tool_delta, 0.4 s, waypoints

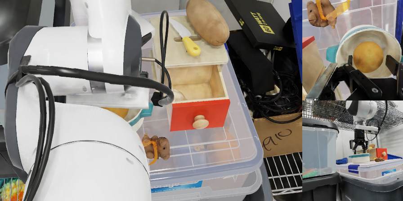R -76 697 539, -1 99 13, -100 -2 3, 68. Camera 1009, 0 79 61, 100 0 0

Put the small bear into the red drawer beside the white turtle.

R523477453500486492499
